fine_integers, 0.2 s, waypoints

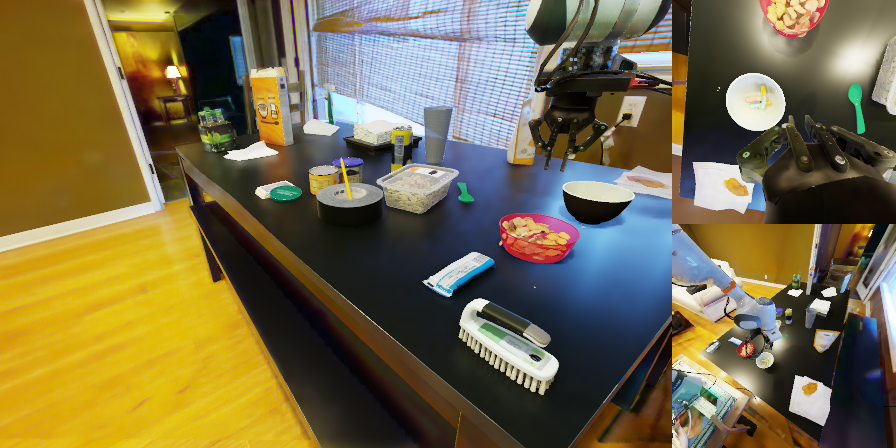R 409 -264 103, 1 7 -100, 97 26 3, 25. Camera 154 506 322, 73 -53 -44, -61 -79 -6
40920,-26421,10300,-18880,-24598,-991,2471

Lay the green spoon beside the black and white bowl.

44578,-26515,9379,-17509,-24872,-798,2541
